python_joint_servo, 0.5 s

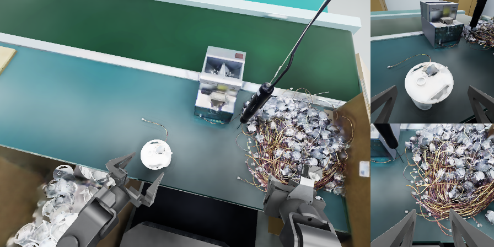R joints -3 2 5 -110 0 -5 69, 429 -189 130, 70 0 -71, 0 -100 0, 46. L joints -11 -11 -6 101 11 -13 -17, 396 157 86, 89 -35 -31, -36 -93 2, 100. Camera 319 25 619, 39 10 -92, 23 -97 0
right.servo_j([-0.052, 0.039, 0.087, -1.921, 0.000, -0.094, 1.196])
right.gripper.move(0.046)
left.servo_j([-0.186, -0.196, -0.097, 1.763, 0.189, -0.235, -0.299])
left.gripper.move(0.100)

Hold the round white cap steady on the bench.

right.gripper.move(0.048)
left.servo_j([-0.108, -0.181, -0.125, 1.615, 0.151, -0.231, -0.229])
left.gripper.move(0.099)
